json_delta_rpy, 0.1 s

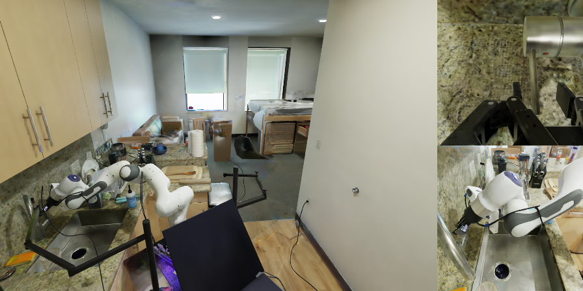R 663 615 293, 41 60 -69, -83 56 0, 45. Camera -927 480 1156, 70 -62 -34, -66 -75 0

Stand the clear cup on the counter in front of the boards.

{"arm": {"position": {"x": -0.1, "y": 0.0, "z": 1.7}, "grip": 0.56}}
